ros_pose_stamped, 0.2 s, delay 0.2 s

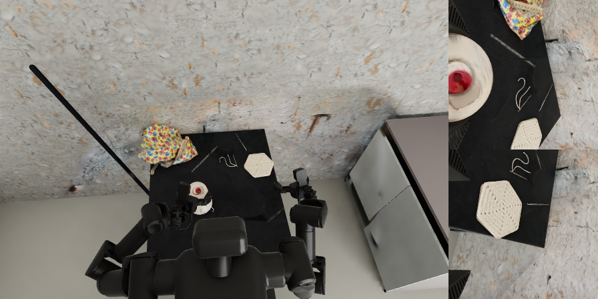R 477 -340 134, 77 23 -60, 28 -96 -1, 108. L 438 86 149, 74 -29 -61, -37 -93 -1, 100. Camera -164 -20 1360, 56 -2 -83, -7 -100 -2
right_pose: {position: {x: 0.4769, y: -0.3403, z: 0.1337}, orientation: {x: -0.886, y: -0.125, z: -0.441, w: 0.067}}
right_gripper: {position: 0.1078}
left_pose: {position: {x: 0.4381, y: 0.0863, z: 0.1492}, orientation: {x: 0.882, y: -0.170, z: 0.433, w: 0.078}}
left_gripper: {position: 0.1001}

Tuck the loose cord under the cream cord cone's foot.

left_pose: {position: {x: 0.4344, y: 0.0848, z: 0.1441}, orientation: {x: 0.883, y: -0.171, z: 0.430, w: 0.080}}
left_gripper: {position: 0.0839}
